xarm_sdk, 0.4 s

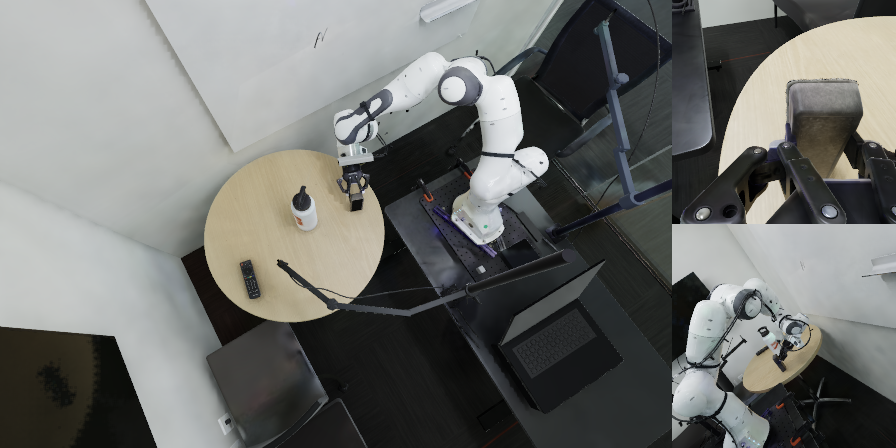R 383 -274 84, 30 82 -50, 94 -34 1, 44. Camera 715 140 1384, -15 -26 -95, -86 50 0
arm.set_servo_cartesian([383.0, -274.4, 84.3, 178.7, -60.2, 71.6])
arm.set_gripper_position(427)

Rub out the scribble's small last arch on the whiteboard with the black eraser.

arm.set_servo_cartesian([382.4, -271.3, 79.5, 179.9, -60.1, 71.0])
arm.set_gripper_position(680)
